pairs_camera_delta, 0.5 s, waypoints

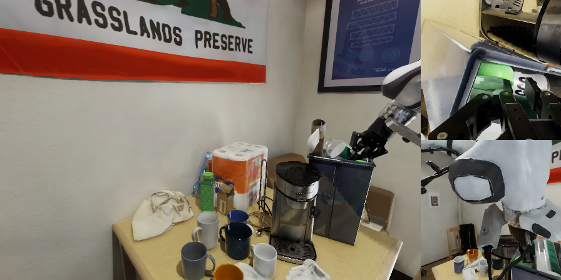R 543 71 772, -48 79 39, -86 -51 -2, 20. Camera 600, 0 -98 -22

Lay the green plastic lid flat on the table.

position x=+0 y=+4 z=+1 rotation rx=+0.6 ry=-0.9 rz=-0.4 grip=+1
